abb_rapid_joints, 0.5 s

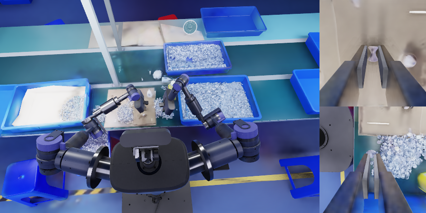R joints 138 -85 -108 -92 39 123 -42, 401 -91 142, 0 26 -97, 100 5 2, 4. L joints 41 88 -40 -71 -45 89 26, 494 55 18, 0 -23 -97, -100 0 -1, 14. Camera -189 -37 1286, 48 -2 -88, -6 -100 -1
T_ROB_R: MoveAbsJ [138.0,-85.1,-107.6,-91.8,38.5,123.2,-42.1], vmax, fine, tool0;
T_ROB_R: g_MoveTo 4.4;
T_ROB_L: MoveAbsJ [40.7,88.1,-39.7,-71.0,-44.7,89.3,26.4], vmax, fine, tool0;
T_ROB_L: g_MoveTo 13.7;

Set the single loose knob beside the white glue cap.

T_ROB_R: g_MoveTo 0.1;
T_ROB_L: g_MoveTo 28.7;
